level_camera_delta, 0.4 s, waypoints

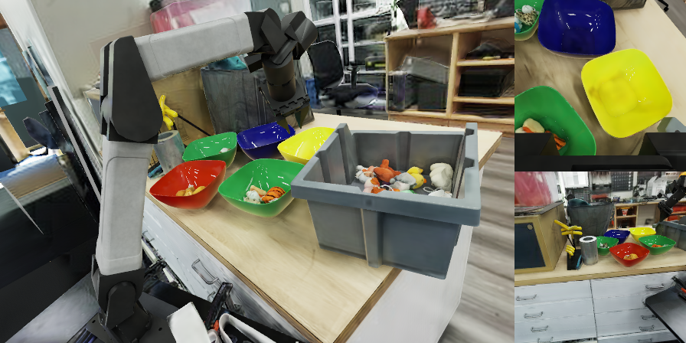R 35 237 633, 2 76 65, 97 -17 18, 27. Camera 437, -11 46 88, 98 22 0

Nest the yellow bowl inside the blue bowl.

R462566598510453484500
